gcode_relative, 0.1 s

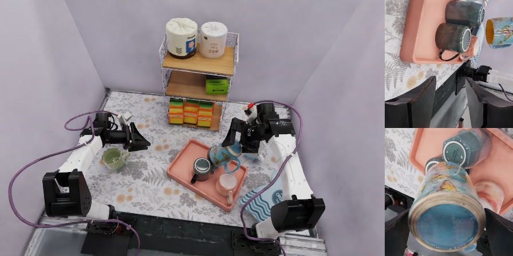R 309 -168 245, 29 51 -81, 6 -86 -51, 85. L 305 198 187, 36 -82 -44, 1 -47 88, 38. Camera -115 -27 968, 56 4 -83, 10 -99 3

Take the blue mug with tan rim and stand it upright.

T1 G91 G1 X-0.1 Y10.9 Z-1.7 A7.6 B0.9 C-1.4 S66.8
T2 G91 G1 X0.5 Y-16.8 Z1.6 A-3.3 B0.5 C0.1 S52.3
